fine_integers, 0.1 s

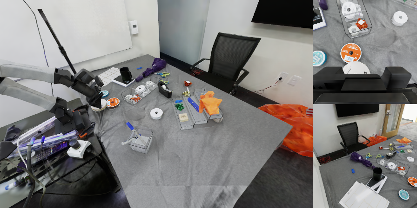R 196 -27 93, 49 -3 -87, -5 -100 0, 39. Camera 192 -728 610, 39 62 -67, 81 -58 -6
19605,-2666,9283,30245,-764,7892,3942

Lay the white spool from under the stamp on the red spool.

20786,-2048,8973,30381,-230,7991,3582
